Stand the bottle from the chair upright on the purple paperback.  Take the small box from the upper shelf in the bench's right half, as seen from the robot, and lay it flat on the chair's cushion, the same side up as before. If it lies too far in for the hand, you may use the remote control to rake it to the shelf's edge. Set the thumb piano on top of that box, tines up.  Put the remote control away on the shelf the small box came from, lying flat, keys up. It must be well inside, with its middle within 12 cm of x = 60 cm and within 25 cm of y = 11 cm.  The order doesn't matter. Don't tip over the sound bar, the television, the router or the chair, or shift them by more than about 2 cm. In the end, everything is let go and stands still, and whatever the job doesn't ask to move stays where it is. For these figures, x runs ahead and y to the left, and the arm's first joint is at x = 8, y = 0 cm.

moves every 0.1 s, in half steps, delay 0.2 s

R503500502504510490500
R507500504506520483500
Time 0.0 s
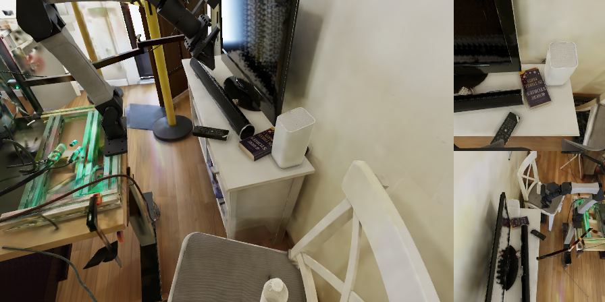C543 R486576432569569522529501404073

R490540520510530480500
R469586535508534486500
R449634548510538492500
R445650550511544493500
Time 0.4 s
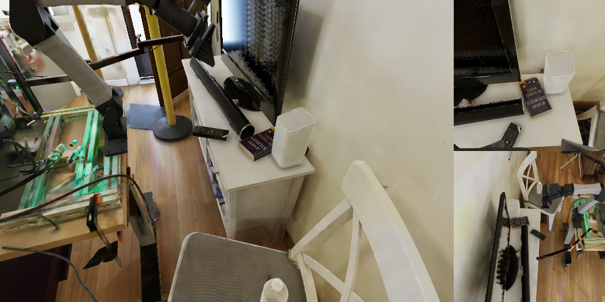C543 R486576435577561520524502403073

R442662551510548492500
R445664550509550489500
R445662546508552486500
R441664541507552485500
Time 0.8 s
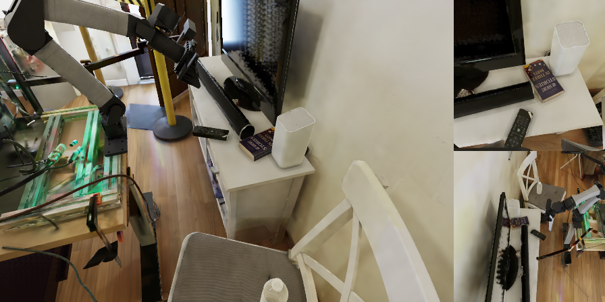C543 R473601446578561513514503401073

R442650539509550482500
R449636544509548478500
R454628535506542475500
R460622527500538474500
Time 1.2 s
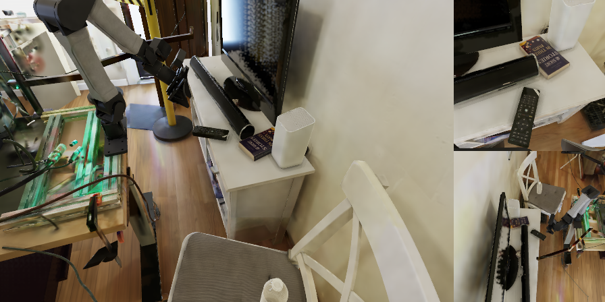C543 R460627456580560499499499400073

R481602531502532471500
R493594526502526471500
R508568503500520477500
R518548483497516482500
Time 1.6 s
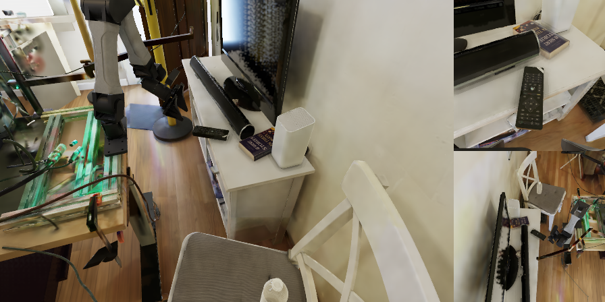C543 R453648465584553487486498401073

R515522472496510488500
R510510473495506490500
R506506475495504492500
R506506475493504493500
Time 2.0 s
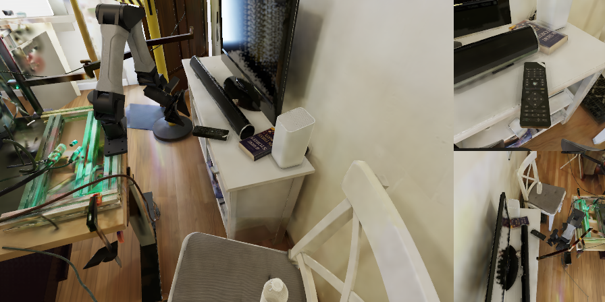C543 R454655467586548483480501402073

R504508474492504495500
R504508474492502495500
R503508473490502496500
R503510473490502496500
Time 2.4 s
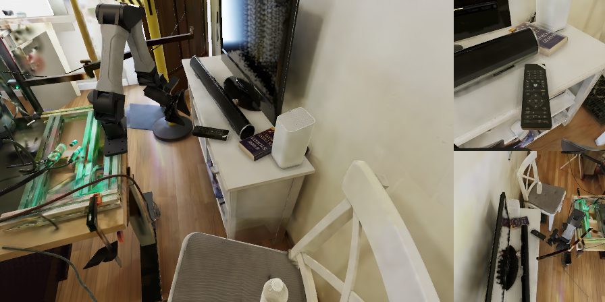C543 R454655467587547483480502402073

R502510475492502497500
R500508477494502499500
R501504484
R501502487
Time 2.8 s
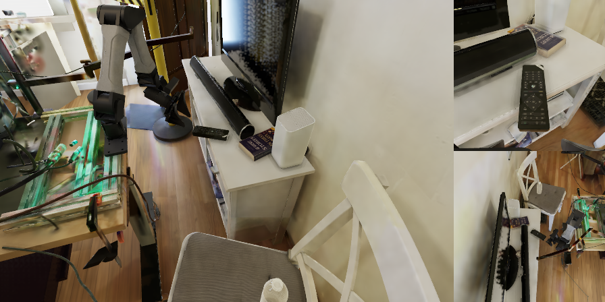C543 R455655465587545482479500402073

R498502492
R499502494
hold
hold
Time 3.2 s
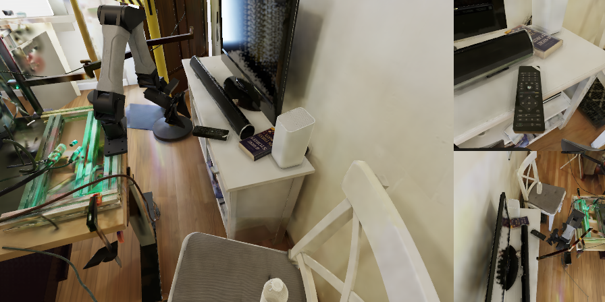C543 R455656464587544480478499402073

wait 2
R509516513503500499500
R517530522506500499500
R528544522
R536546530506498499500
R538536522506498499500
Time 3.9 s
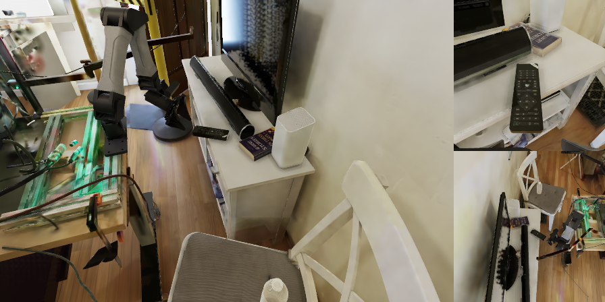C543 R456659462587544479477498403073

R536530513504496500500
R535518512
R531514510503496499500
R521510511
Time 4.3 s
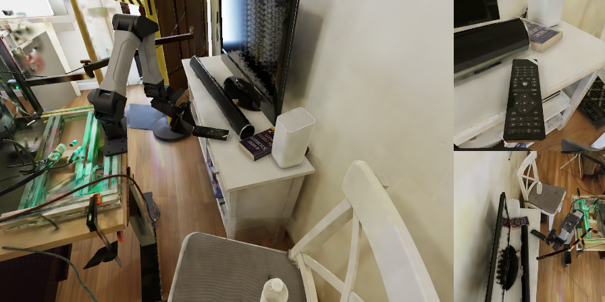C543 R461666461587544478476498403073

R514506516
R508502517
R505502515
R501502513
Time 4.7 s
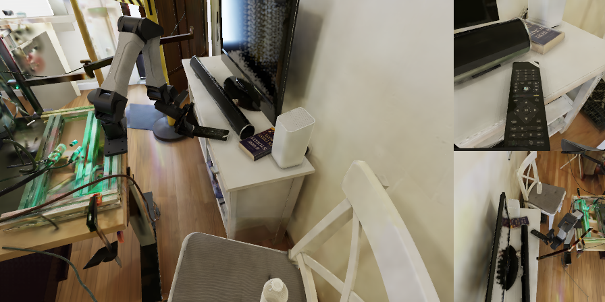C543 R464667461587543478476499403073

R501502510
R501502510
R501502510
R501502510
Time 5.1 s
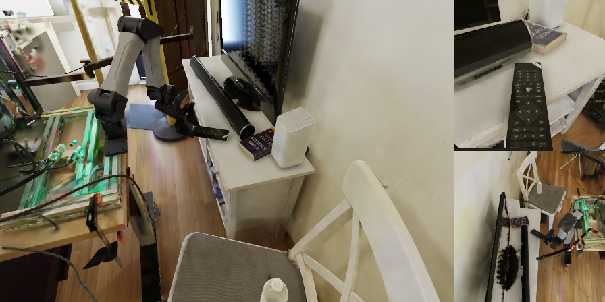C543 R465667461588543478476500403073

R501502510
R501502510
R501502510
R500502507
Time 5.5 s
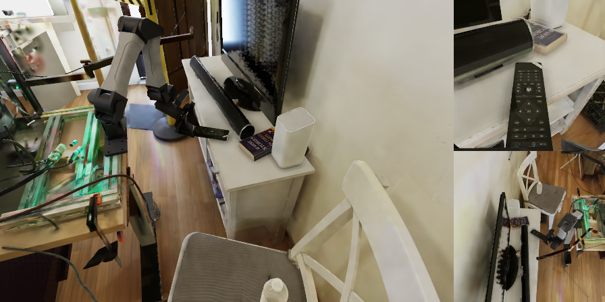C543 R465667462588543479477498403073

R500502504
hold
hold
hold
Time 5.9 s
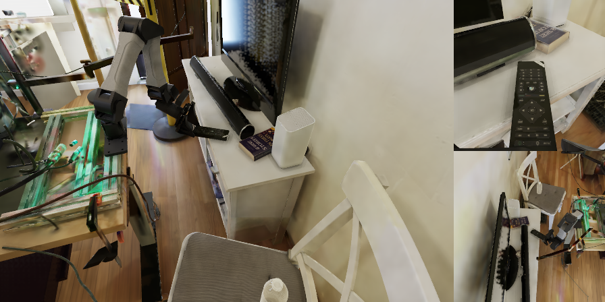C543 R465668463587544480478499403073

R500500500500502500460
R500500500500502500460
R499500497500502500460
R499500494499502502460
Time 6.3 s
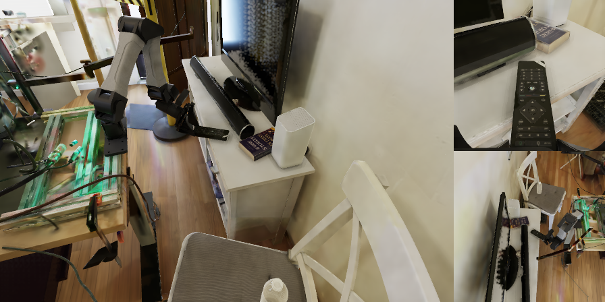C543 R465668463587544480478499403055

R498500492497502501460
R498500492497502501460
R498484499501502498490
R498468503504502498490
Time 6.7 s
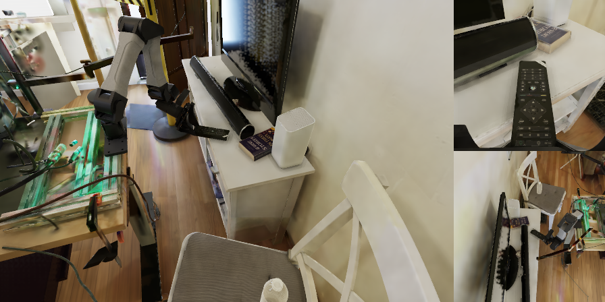C543 R465667464587545480478500403051

R490454496503504499490
R486438492504504498490
R478432493508510498490
R472438492510516499490
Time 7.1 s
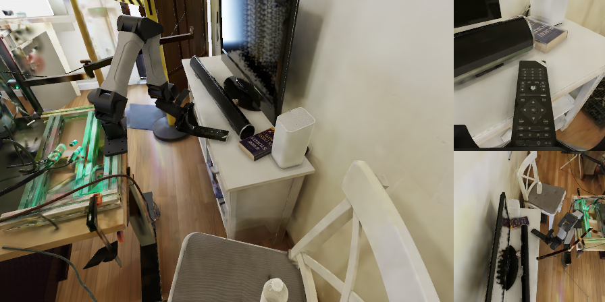C543 R464666462586546478476499403051

R457452485508522505490
R447460479508526510490
R437468480514532516490
R428472479516536520490
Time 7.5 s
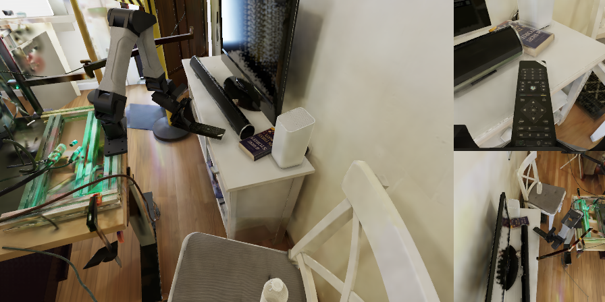C543 R460660460583548472467502406051

R422494474522536528490
R418512470529536537490
R439558466529524537490
R458598465528512534490
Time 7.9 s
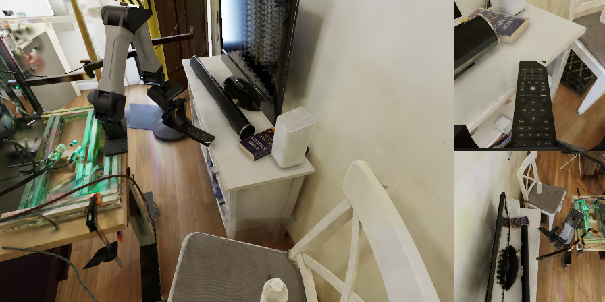C543 R450660457571560463451504413051

R491622492526494523490
R519630519525478513490
R547622565524458499490
R568614595525446487490
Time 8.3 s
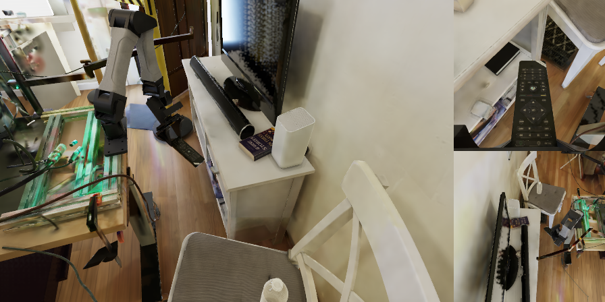C543 R443674446555573460442499418051

R577608607520434479490
R581600612517426473490
R579588611515418469490
R577578607511414464490
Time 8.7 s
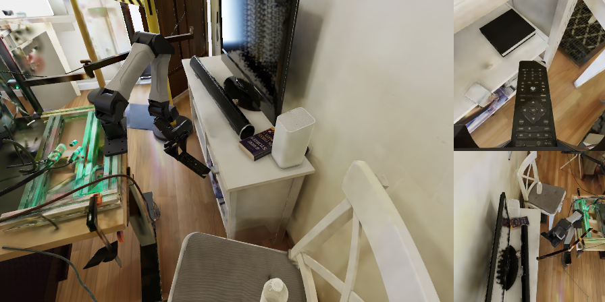C543 R448699451561577478465501406051

R576566604508414460490
R575554606508414458490
R577540603509416456490
R578530598510418457490
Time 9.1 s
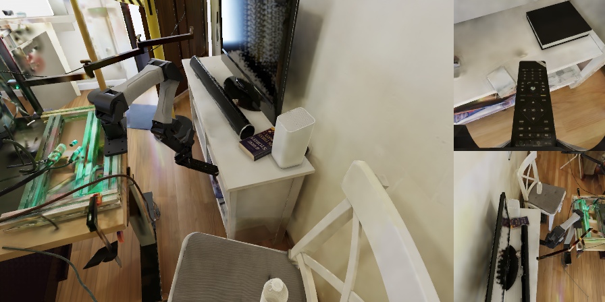C543 R454717458570572501499502400051

R583516590511426460490
R586506582509434463490
R573490572509450468490
R557480559508462472490
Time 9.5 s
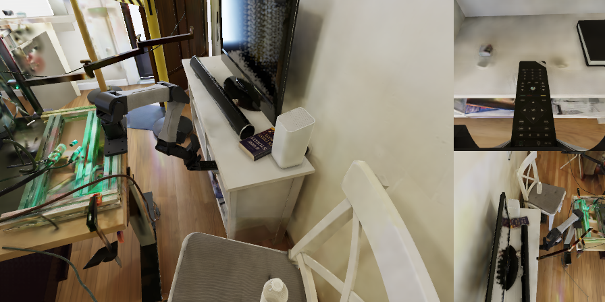C543 R463729467573563527533503406051

R528478539504474482490
R507484516500482488490
R503486507499488490490
R506484506501492491490
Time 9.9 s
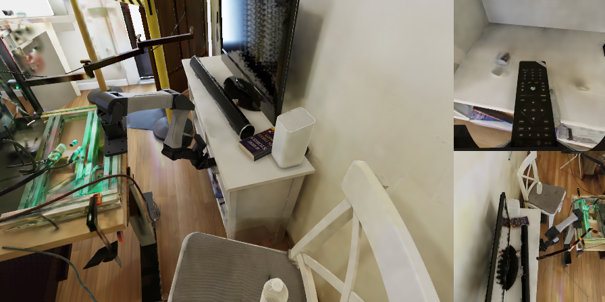C543 R470731473571558540547502412051

R507482507503494492490
R511480509504496490490
R511480509504496490490
R511480509504496490490
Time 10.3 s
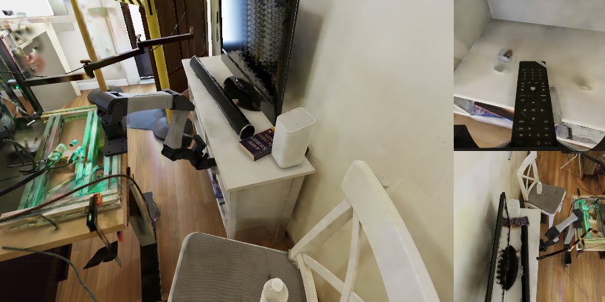C543 R469732472570559541550501413051

R510480511504498490490
R511480512505498492490
R508486510504500493490
R506490506
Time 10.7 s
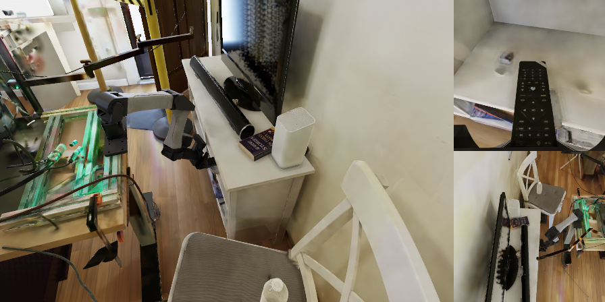C543 R470730473571557542551500414051

R502494504
hold
hold
hold
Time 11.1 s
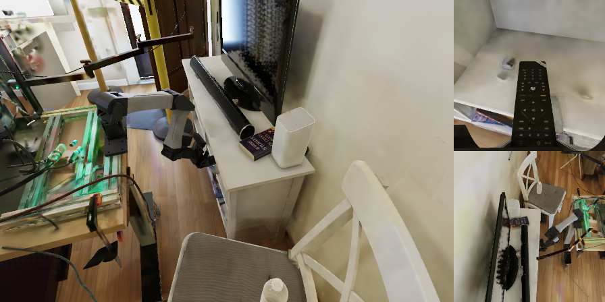C543 R471729474572554543551500414051

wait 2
R518498502501492498490
R530498505502484497490
R555502492501476494490
R573504477501474494490
R578508469504470490490
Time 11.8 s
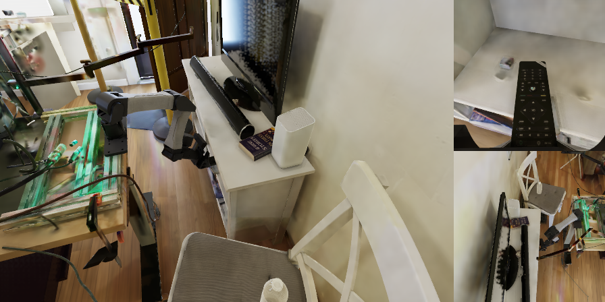C543 R473729472571555544553499415051

R568512463504466490490
R546530456500462496490
R531544451499460502490
R530552448498464503490
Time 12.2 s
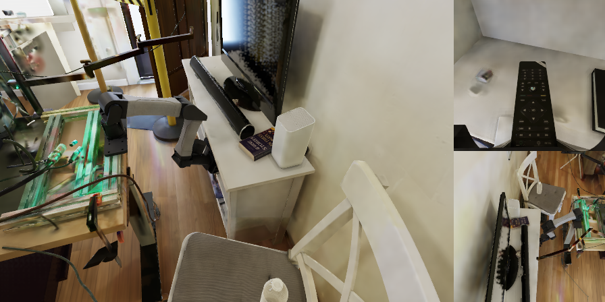C543 R489729464572550548557497418051

R531558446496470507490
R512560470493476512490
R489560495488480519490
R472556515488482523490
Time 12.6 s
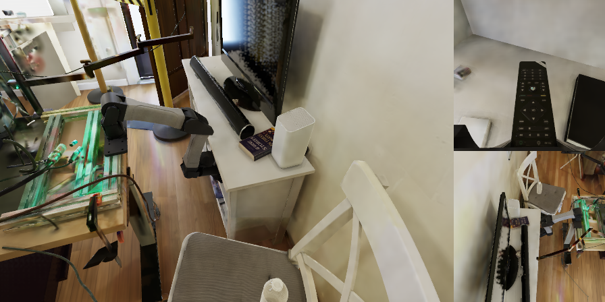C543 R500733453570547553562495422051

R465554523490482524490
R467546519493484522490
R474538515497486517490
R470532510498488515490
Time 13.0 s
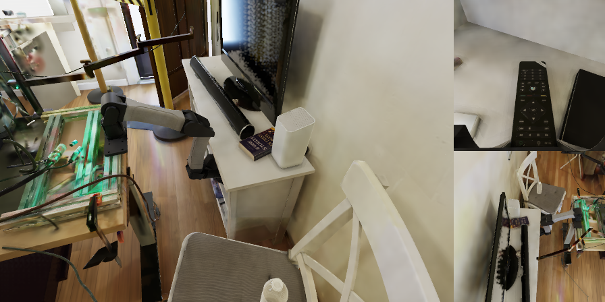C543 R502737453566553553565494424051

R464532505498490515490
R459532505498490515490
R460532503498490515490
R460532503498490515490
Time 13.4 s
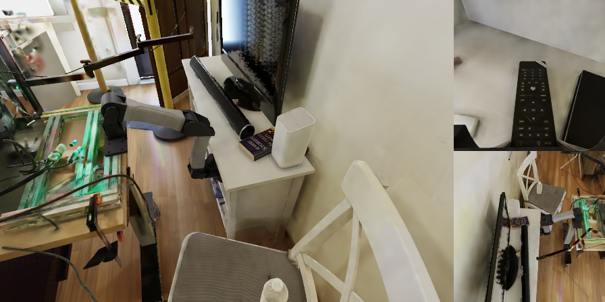C543 R503738454565554553566494425051

R460532503498490515490
R459532505498490515490
R462530504498492515490
R464528501499494513490
R469524500497496512490
R479518499499498509490
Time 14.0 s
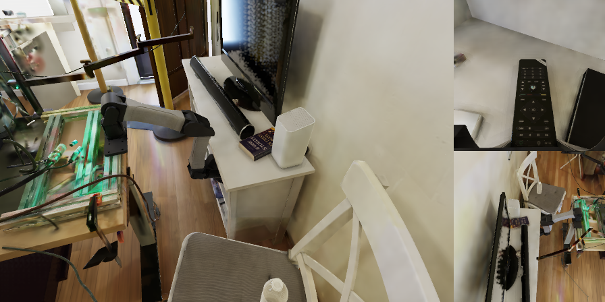C543 R501739454563555555568495427051

R489510498
R497504498
hold
hold
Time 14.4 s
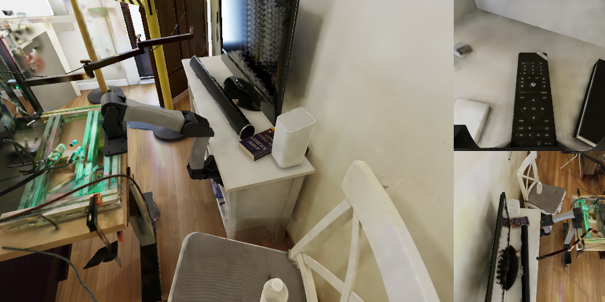C543 R498742455559558556570498428051

hold
R501500498500502500516
R501500498500502500516
R501500498500502500516
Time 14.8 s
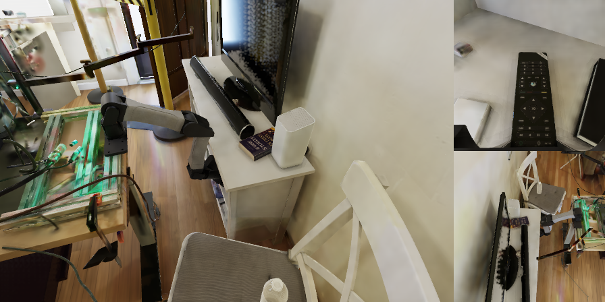C543 R498742455559558556570498428051

R504496500
R507494500
R509494501
R509494501
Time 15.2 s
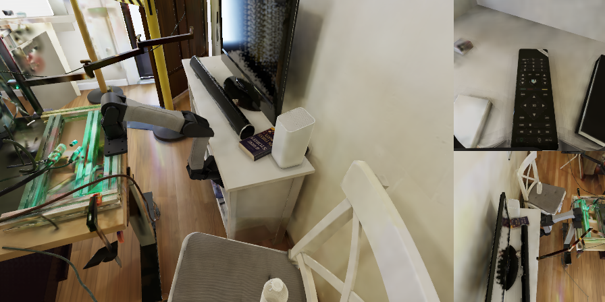C543 R497743454558559556570498428066

R509494501
R516472505507500488500
R525452509512498481500
R516448493514502478500
R508448476514504478500
R509438489516512482500
R512428503517522485500
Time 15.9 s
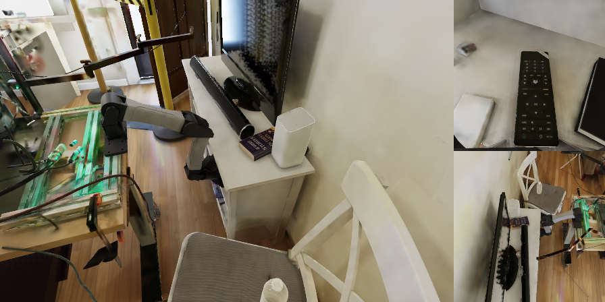C543 R495741454560556557570497429066

R498438534514526492500
R494442558510530495500
R499448584510528492507
R509452591508530491507
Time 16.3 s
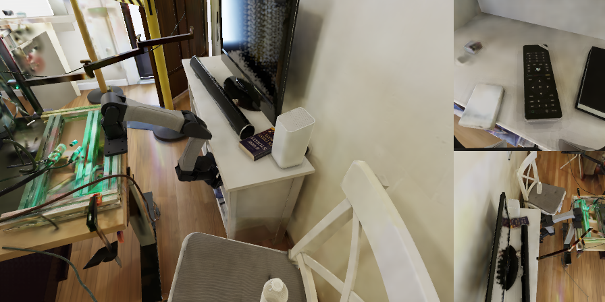C543 R486739452562557554565501424066

R522456589510528488506
R527460588507528488500
R537462573507522488500
R539466558506518490500
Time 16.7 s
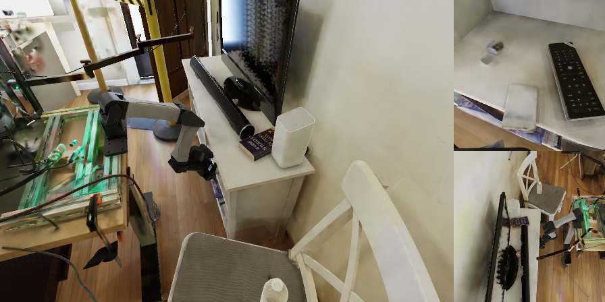C543 R477738465564558551561501421073

R529482521500516496500
R515496495497514501500
R513496494497510501500
R513492499498508499500
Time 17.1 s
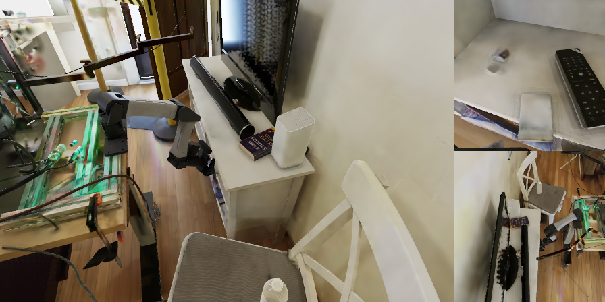C543 R477738470568556548558501418073

R513492501498506499500
R513492501
R512492503
R512492503
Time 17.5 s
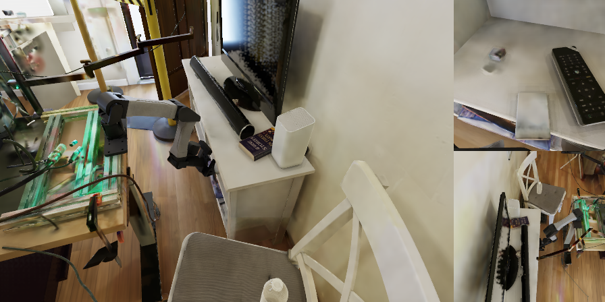C543 R477738469568556547556500417073

R511490505
R512490507
R512488510
R513488513
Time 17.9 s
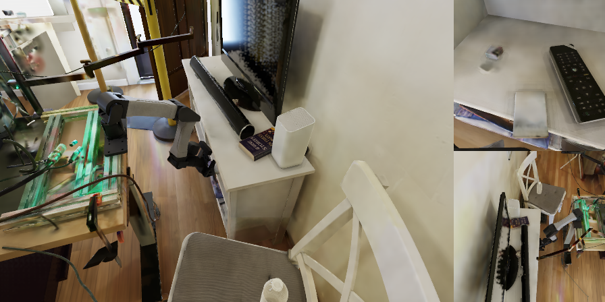C543 R477738469569557545555500416073

R510488511
R506492506
hold
hold
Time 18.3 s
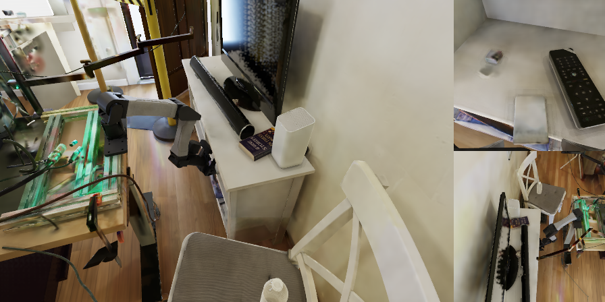C543 R479737470570556545554500416073

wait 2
R509510508500498504500
R519518519496496510500
R533522526495498511500
R548518537495498511500
R542516531496498510500
